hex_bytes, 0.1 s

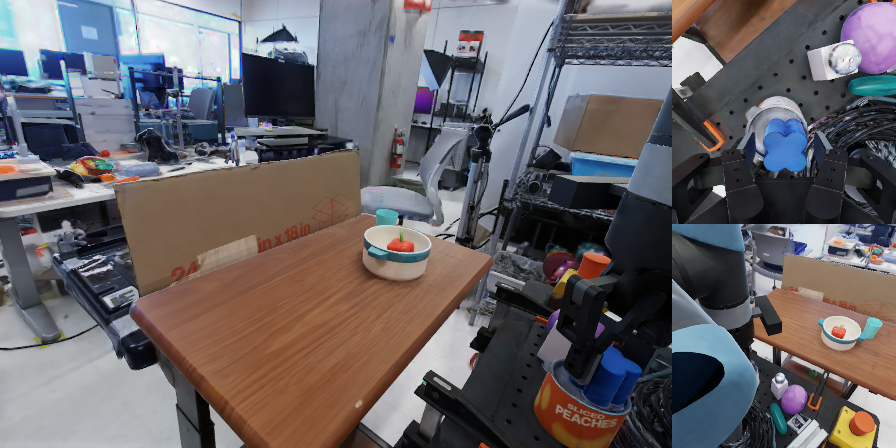R 269 210 233, 0 100 0, 98 0 19, 53. Camera 300, 3 37 93, 100 -8 0

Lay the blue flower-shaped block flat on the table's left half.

80180181C800800800606
